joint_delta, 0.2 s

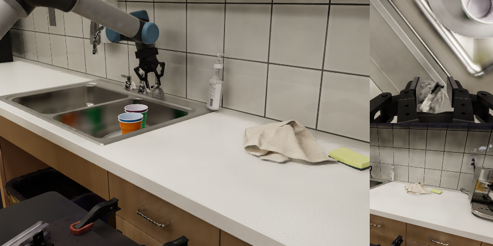R joints -179 -42 66 -121 -97 129, 803 127 73, 14 -11 -98, -77 61 -18, 34. Camera -258 -1106 429, 68 67 -31, 70 -71 0

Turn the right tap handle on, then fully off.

R487529448523502487499
